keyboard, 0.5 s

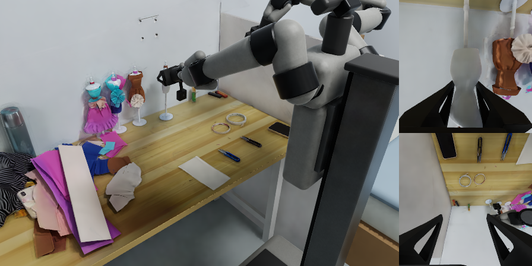R 224 422 1235, -19 95 23, -78 0 -63, 89. L -161 576 1342, -65 40 64, -70 -1 -71, 44. Camera 772, 0 54 84, 100 0 0

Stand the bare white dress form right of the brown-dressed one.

R> x1 L> a1 x44
